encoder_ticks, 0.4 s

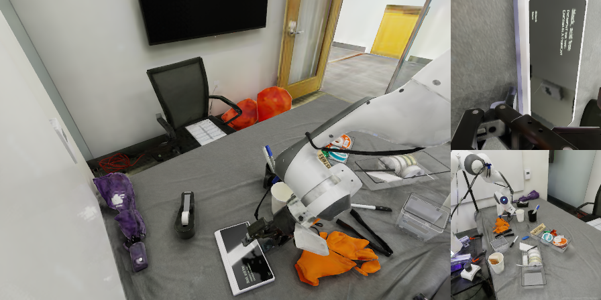R joints 10 45 21 -110 109 163 -65, 545 366 35, 25 66 -71, 25 66 71, 88. Camera 307 606 660, 66 -43 -61, -56 -82 -3
2163,2565,2289,798,3286,3898,1308,88

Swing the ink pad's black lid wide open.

2176,2569,2293,814,3265,3915,1343,87
